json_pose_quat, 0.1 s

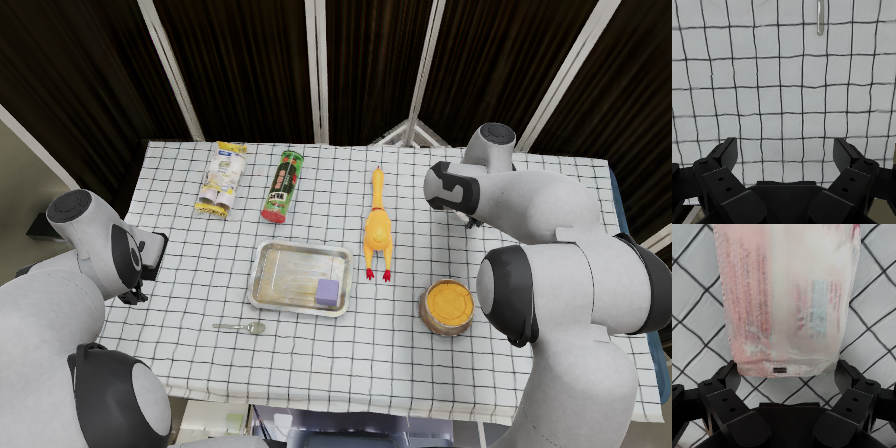R 621 -258 50, -1 2 -100, -73 -68 0, 82. L 376 464 150, 0 0 -100, -100 8 0, 85. Camera 50 30 1077, 46 2 -89, 4 -100 -1
{"right": {"position": [0.621, -0.258, 0.050], "rotation": [0.005, -0.917, 0.399, 0.009], "gripper": 0.082}, "left": {"position": [0.376, 0.464, 0.150], "rotation": [0.001, 0.678, -0.735, 0.001], "gripper": 0.085}}

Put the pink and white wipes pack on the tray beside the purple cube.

{"right": {"position": [0.614, -0.260, 0.072], "rotation": [-0.002, -0.917, 0.400, 0.002], "gripper": 0.070}, "left": {"rotation": [0.001, 0.677, -0.736, 0.001]}}
